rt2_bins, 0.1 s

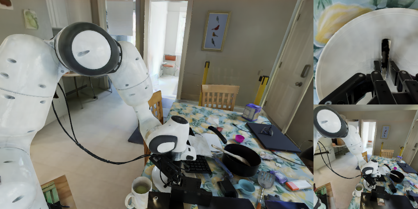R 509 -83 18, 0 0 -100, 0 100 0, 16. Camera 91 -407 655, 61 67 -41, 76 -65 6

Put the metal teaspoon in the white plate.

0 128 128 132 127 128 128 189
